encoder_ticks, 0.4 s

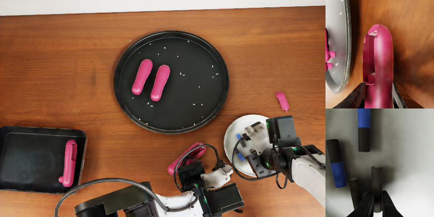R joints 7 81 30 -25 -5 -18, 235 -205 19, 23 11 -97, 44 -90 0, 9. L joints -71 110 47 -13 -52 6, 223 -10 33, 78 11 -62, -57 -28 -77, 28. Camera 29 37 925, 37 3 -93, 0 -100 -3
2126,2973,2386,1760,1995,1843,9,1242,3294,2580,1896,1456,2118,28

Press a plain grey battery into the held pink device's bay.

2126,2914,2439,1662,1995,1843,0,1237,3278,2585,1886,1476,2115,53
